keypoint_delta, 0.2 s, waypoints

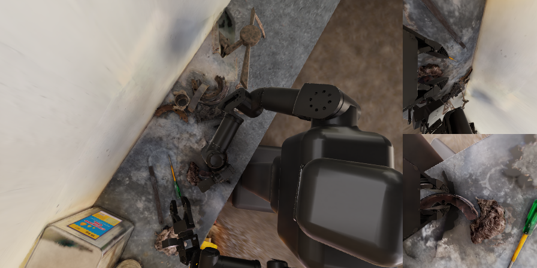R 88 1069 -36, 1 100 1, -58 0 81, 35. L -115 937 -164, -28 33 90, 75 -51 42, 56. Camera 1087, 0 99 16, 100 0 0

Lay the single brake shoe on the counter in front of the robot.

R500482499480500527520501470 L507505496496481504494493502
